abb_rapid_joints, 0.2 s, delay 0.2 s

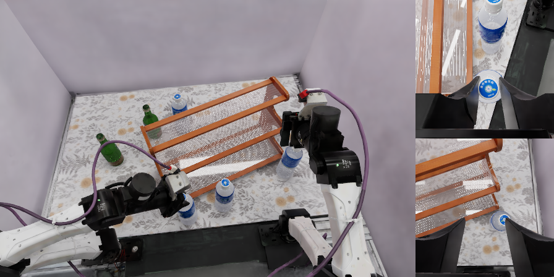R joints -1 47 71 -54 0 1, 231 -305 317, 87 -1 -50, -1 -100 0, 60. L joints -70 48 43 -25 1 0, 97 33 202, 29 -81 -51, -94 -34 0, 29. Camera -179 -27 953, 54 -3 -84, -9 -100 -2
T_ROB_R: MoveAbsJ [-1.0,46.8,70.8,-54.2,-0.4,0.7], vmax, fine, tool0;
T_ROB_R: g_MoveTo 59.9;
T_ROB_L: MoveAbsJ [-69.9,48.4,43.5,-25.4,1.0,-0.1], vmax, fine, tool0;
T_ROB_L: g_MoveTo 29.2;

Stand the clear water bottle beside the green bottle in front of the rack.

T_ROB_R: g_MoveTo 59.8;
T_ROB_L: MoveAbsJ [-70.0,48.9,43.0,-25.3,1.0,-0.1], vmax, fine, tool0;
T_ROB_L: g_MoveTo 0.0;
